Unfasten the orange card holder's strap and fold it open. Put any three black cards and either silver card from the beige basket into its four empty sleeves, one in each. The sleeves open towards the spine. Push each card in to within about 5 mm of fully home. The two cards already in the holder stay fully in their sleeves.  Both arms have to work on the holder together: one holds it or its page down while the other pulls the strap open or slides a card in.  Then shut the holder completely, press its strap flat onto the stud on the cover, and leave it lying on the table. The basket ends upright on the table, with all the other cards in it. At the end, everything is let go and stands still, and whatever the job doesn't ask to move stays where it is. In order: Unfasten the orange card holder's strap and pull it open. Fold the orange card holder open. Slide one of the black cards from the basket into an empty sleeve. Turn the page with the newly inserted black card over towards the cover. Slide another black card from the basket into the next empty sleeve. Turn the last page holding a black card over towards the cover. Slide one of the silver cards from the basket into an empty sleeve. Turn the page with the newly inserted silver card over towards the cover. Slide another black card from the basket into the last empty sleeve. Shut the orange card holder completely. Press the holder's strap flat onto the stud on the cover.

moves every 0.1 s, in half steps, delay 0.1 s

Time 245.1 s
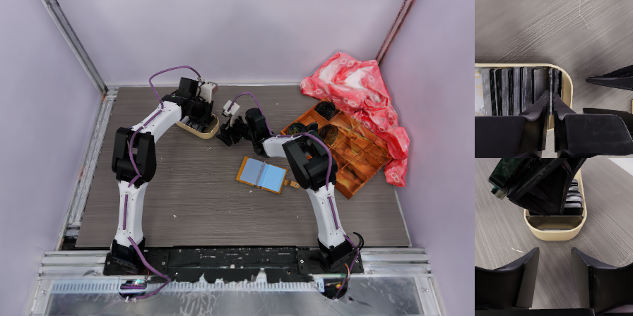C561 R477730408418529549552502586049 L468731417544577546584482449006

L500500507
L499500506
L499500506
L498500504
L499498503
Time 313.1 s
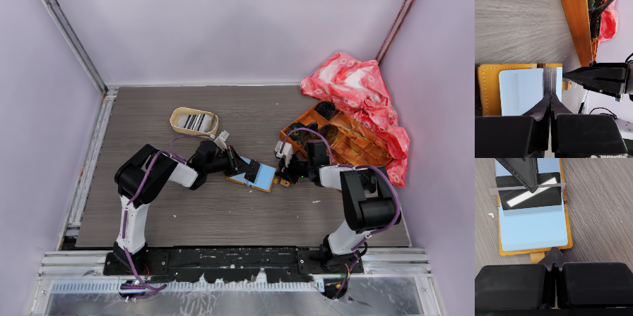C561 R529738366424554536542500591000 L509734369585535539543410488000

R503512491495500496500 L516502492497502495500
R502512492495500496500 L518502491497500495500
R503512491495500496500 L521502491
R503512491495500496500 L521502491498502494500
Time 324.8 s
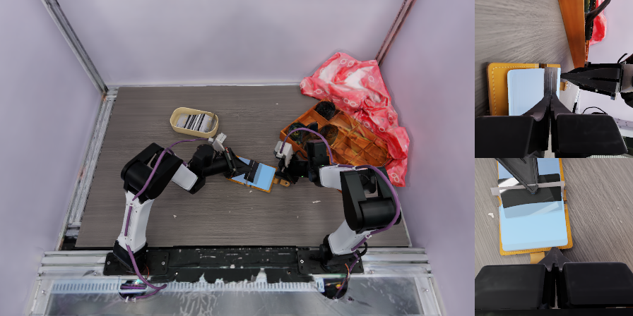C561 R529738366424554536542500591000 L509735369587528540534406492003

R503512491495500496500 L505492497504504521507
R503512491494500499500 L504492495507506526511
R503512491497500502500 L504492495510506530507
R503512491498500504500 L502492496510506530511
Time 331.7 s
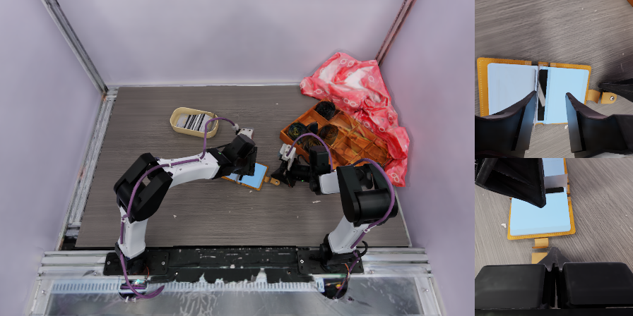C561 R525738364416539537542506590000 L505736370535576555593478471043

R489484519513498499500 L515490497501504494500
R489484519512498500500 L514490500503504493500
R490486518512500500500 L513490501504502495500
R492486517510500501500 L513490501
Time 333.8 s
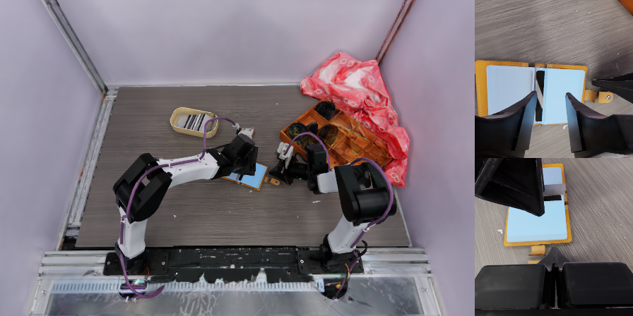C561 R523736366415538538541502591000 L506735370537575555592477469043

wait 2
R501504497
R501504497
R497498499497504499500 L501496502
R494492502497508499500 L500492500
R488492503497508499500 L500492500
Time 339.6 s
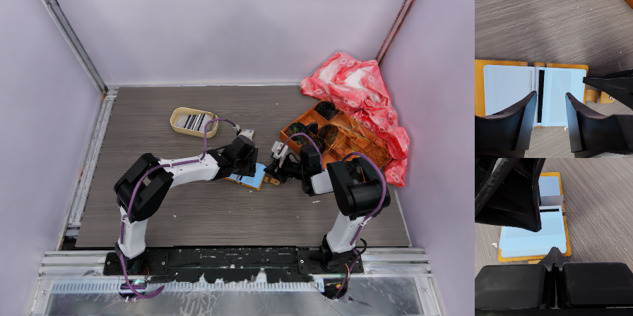C561 R519737369416536542544499590000 L506737370537575555592477468043

R504508495 L524494494
R502508496 L521496496
R501508494 L515496497
R500508493 L511498498
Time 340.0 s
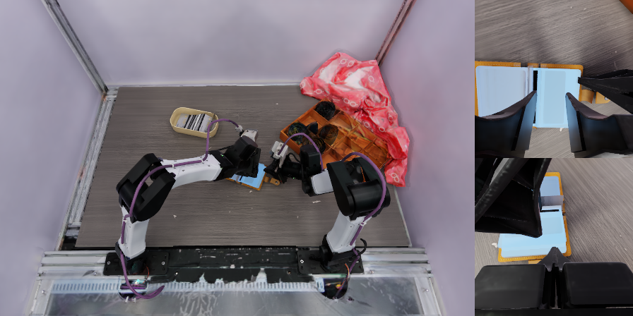C561 R519737369416536542544499590000 L508736369538575555592477468043

R501508494 L511498498
R501508494 L511498498
R502508496 L509498496
R504508495 L508498497
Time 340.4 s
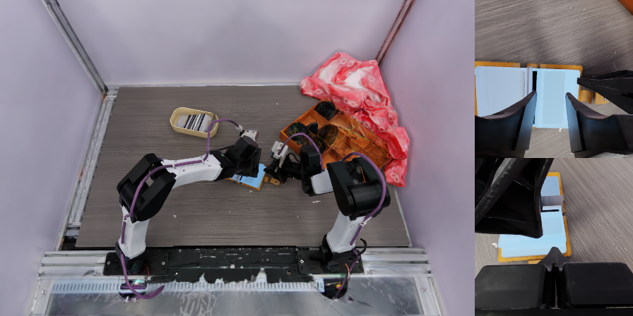C561 R519737369416536542544499590000 L509736369538575555592477468043

R504508495 L505498497
R501508494
R500508493
R500508493
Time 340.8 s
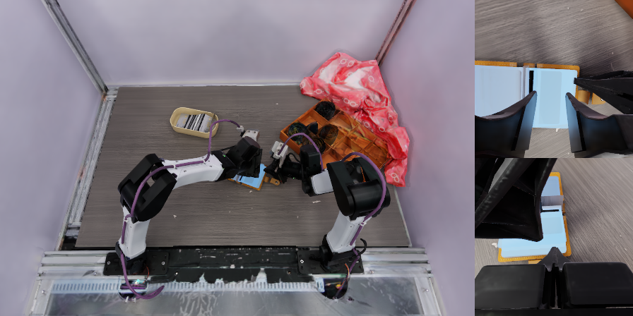C561 R519737369416536542544499590000 L509736369537575555592477469043

R501508494
R501508494
R501508494 L498492501
R502508496 L497486502
R504508495 L491482504
R504508495 L485476507
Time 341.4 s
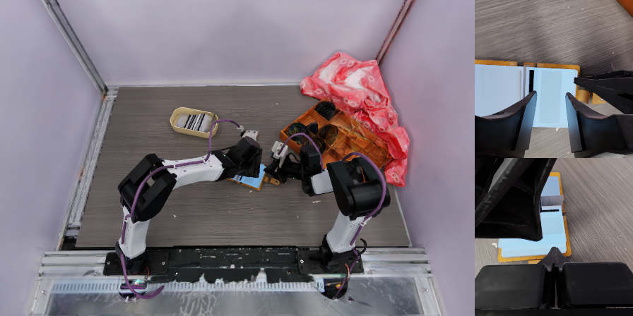C561 R519737369416536542544499590000 L509736369537575555592477469043

R501508494 L480478510
R500508493 L477478512
R500508493 L476476511
R501508494 L473478513
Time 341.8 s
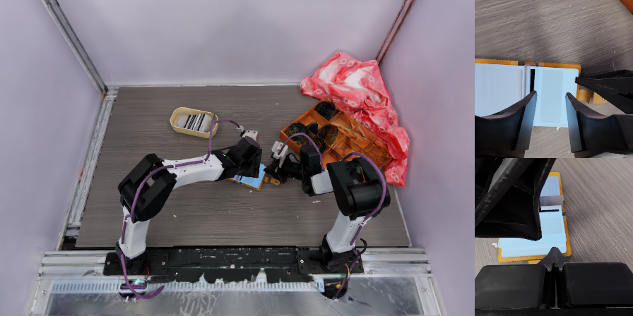C561 R519737369416536542544499590000 L508736369536576555593478470043

R501508494 L470478512
R501508494 L475478509
R503508493 L479478504502504496500
R502508496 L483476504504504495500
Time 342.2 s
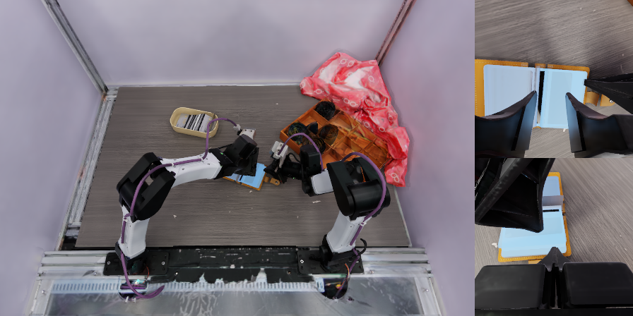C561 R519737369416536542544499590000 L506737370535576555593478471043

R502508496 L484476505504504495500
R501508494 L484476505504504495500
R501508494 L485476507504504495500
R501508494 L485476507504502495500
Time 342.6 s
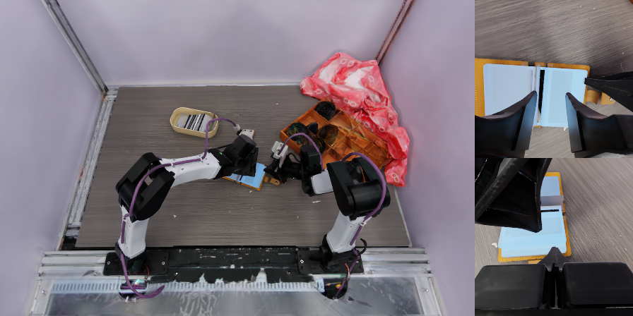C561 R519737369416536542544499590000 L506737370536576554593478470043

R501508494 L487476506504502495500
R502508496 L487476506505502497500
R502508496 L488478508
R504508495 L491482508
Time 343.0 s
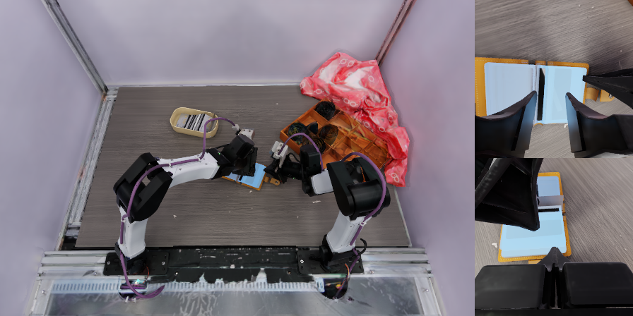C561 R519737369416536542544499590000 L505735370538576554592476469043

R501508494 L495492508
R501508494 L498500504
R500508493 L504500500
R501508494 L506500498
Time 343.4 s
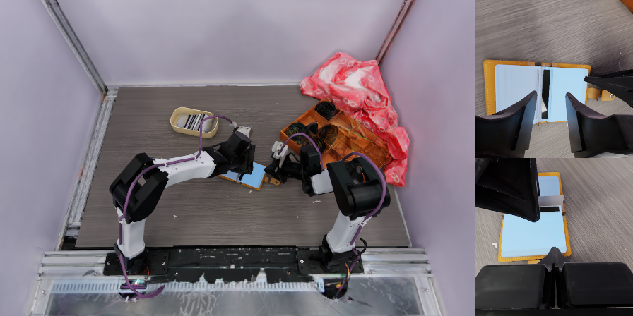C561 R519737369416536542544499590000 L503734371537575554592477469043

R501508494 L506500498
R501508494 L507500500
R501508494 L506500501
R502508496
R502508496
R504508495
R501508494
R501508494 L506504498
R501508494 L508508497
R501508494 L509510496
R501508494 L509516496
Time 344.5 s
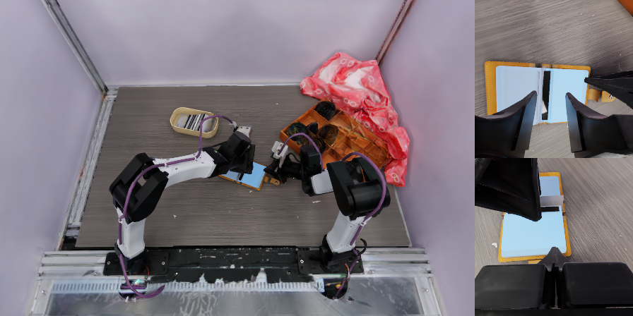C561 R519737369416536542544499590000 L503734371537574556592477469043

R501508494 L507520496
R502508496 L504524495
R501508494 L501528494
R501508494 L500532493
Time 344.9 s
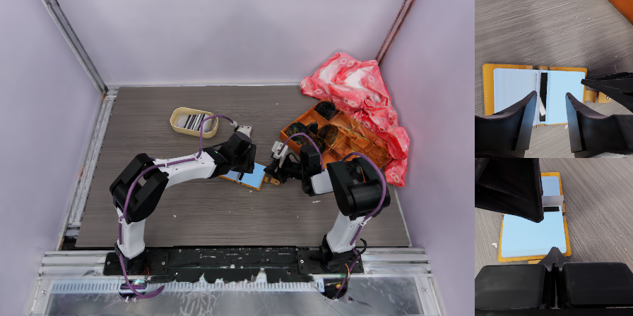C561 R519737369416536542544499590000 L505733372539573557592476468043

R501508494 L499534491495500503500
R504508495 L496534491493500504500
R504508495 L495534489493500504500
R501508494 L495534489493500504500
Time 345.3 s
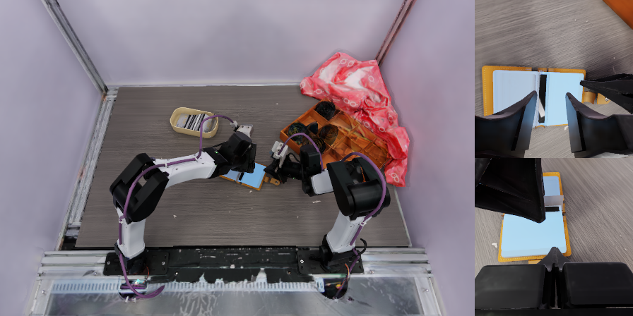C561 R519737369416536542544499590000 L505733372539572557592476468043

R501508494 L495534489493500504500
R500508493 L496530491493500504500
R501508494 L499520491
R501508494 L497516492
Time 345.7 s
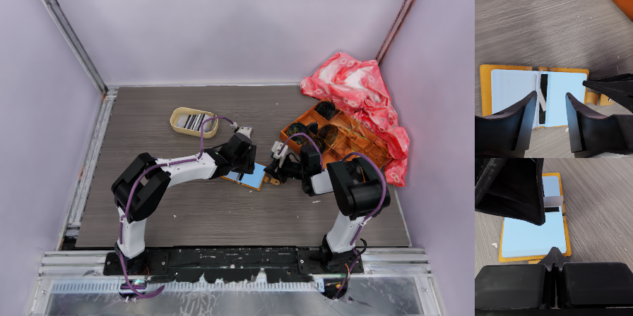C561 R518737369416535542544499590000 L505735372538573557592476469043

R503508493 L497516492
R504508495 L496514491495500503500
R504508495 L495514492495500503500
R501508494 L495512492495502503500
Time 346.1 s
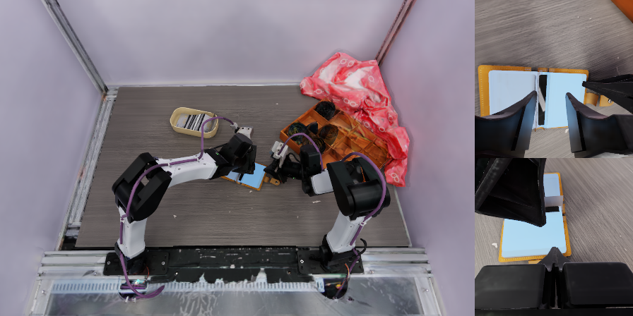C561 R519737369416535542544499590000 L505735372539573557592475469043

R501508494 L495512492495502503500
R501508494 L495512492495502503500
R501508494 L493512493
R501508494 L494512494
R501508494 L493512493
R504508495 L494512494
R504508495 L494510494
R504508495 L494510494
R501508494 L494510494
R501508494 L494510494
R501508494 L497504492496500505506
R501508494 L499494491498500504506
R501508494 L500490493498500504505
R501508494 L497486495
R501508494 L494486487499500506500
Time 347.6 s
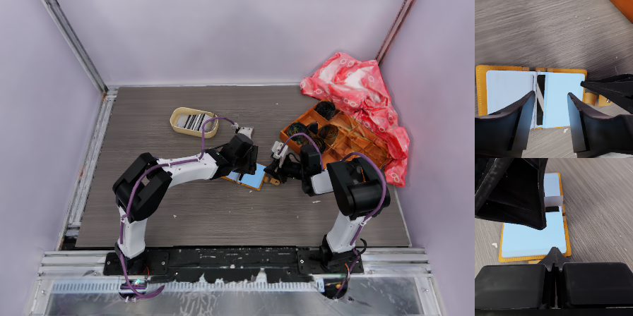C561 R519737369416535542544499590000 L506735372539573556592476469048

R503508493 L494488483500500507500
R503508493 L493478490507498507500
R504508495 L493470497509496503500
R501508494 L491470494508496502500
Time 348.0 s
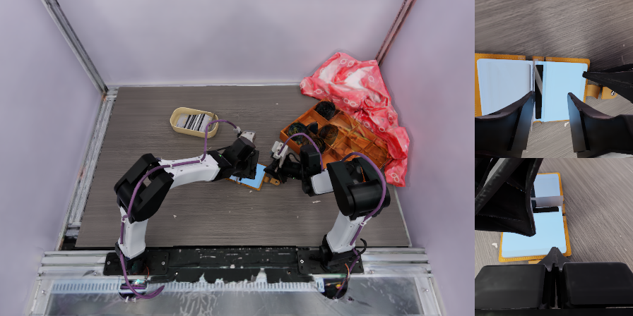C561 R518737369416535542544499590000 L505738367536577553592479468048

R501508494 L491470489507496500500
R501508494 L490468488506498498500
R504508495 L492468491505498497500
R504508495 L493468493
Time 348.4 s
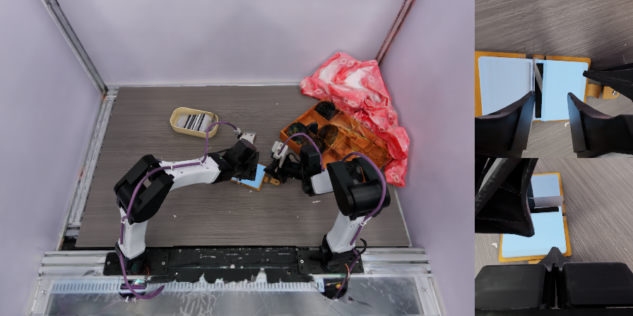C561 R518737369416535542544499590000 L505738367535576555593480468048

R501508494 L494468494
R501508494 L494468494
R501508494 L494468494
R504508495 L496468498
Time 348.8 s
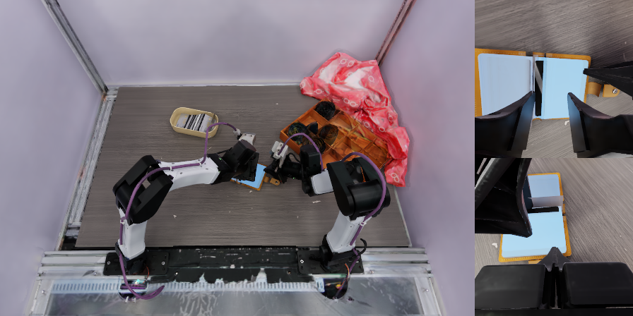C561 R518737369416535542544499590000 L504738365535577554593480468048

R501508494 L499470506505498497500
R501508494 L504470517507498496500
R501508494 L506472520508498495500
R504508495 L507474522510498493500
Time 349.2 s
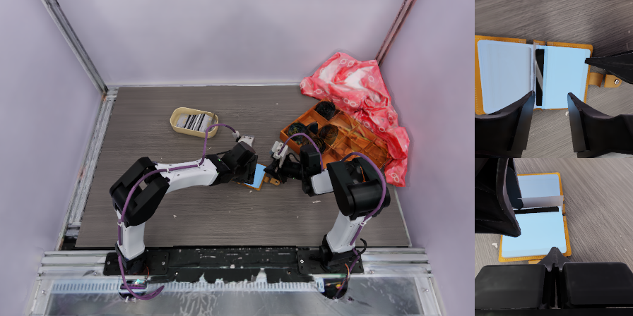C561 R518737369416535542544499590000 L503737363534578552593481468049

R504508495 L510478520508498495500
R501508494 L510480520508498495500
R501508494 L511484517508498495500
R501508494 L511484517507500496500
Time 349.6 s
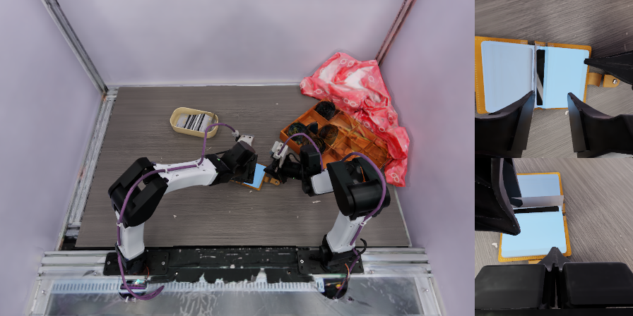C561 R519737369416536542544499590000 L503736363534578553593481469049

R501508494 L510486515507500496500
R501508494 L510488512505500497500
R501508494 L509492506
R502508496 L507496503
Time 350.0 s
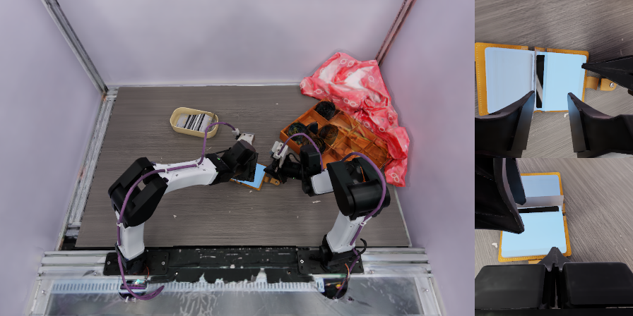C561 R519737369416536542544499590000 L504734365534576556593481469049

R502508496
R502508496
R502508496 L501504497
R501508494 L501504497
R501508494 L501504497
R501508494 L501504497
R502508496 L501504497
R502508496
R502508496
R502508496
R502508496 L499506498
R501508494 L497506499
R501508494 L497512499
R501508494 L496516500
R502508496 L496520500
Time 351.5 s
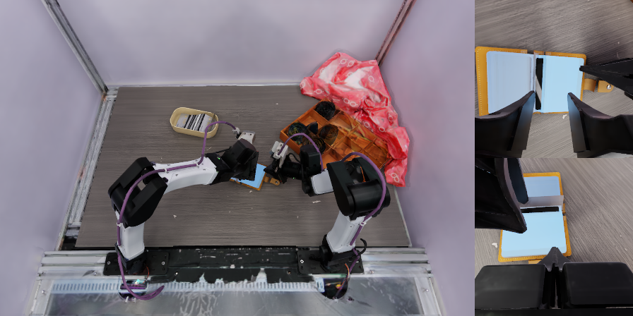C561 R519737369416536542544499590000 L505733366535575556593480468049

R502508496 L493526497
R502506496 L492532495
R501508494 L490536492
R501508494 L489538490496500505500
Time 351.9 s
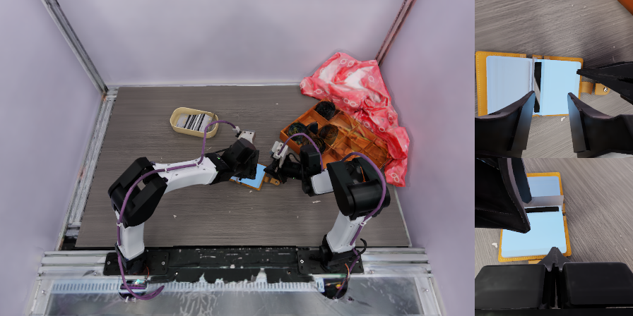C561 R519737369416536542544499590000 L505733367537573558592479468049

R501508494 L488540489494500506500
R502506496 L488540489494500506500
R502508496 L488538489494500506500
R502508496 L488540489494500506500
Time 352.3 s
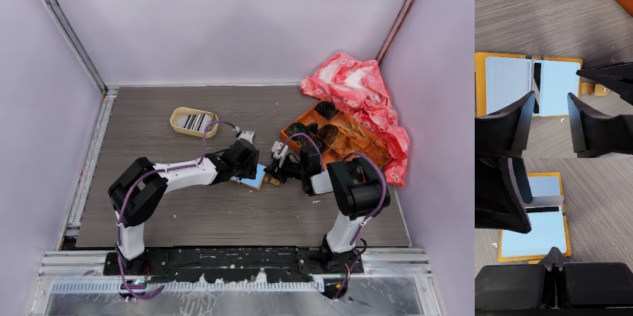C561 R519737369416536542544499590000 L506733367537572558592478468049

R501508494 L485540488493500507500
R501508494 L487540487493500507500
R501508494 L488536489493500507500
R502508496 L491524494496500505500
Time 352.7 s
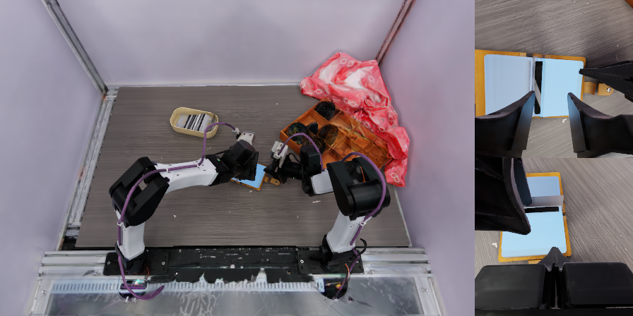C561 R519737369416535542544499590000 L505736366536574557593479468049

R502508496 L495510496
R502508496 L495506496
R502508496 L495506496
R502508496 L493506497
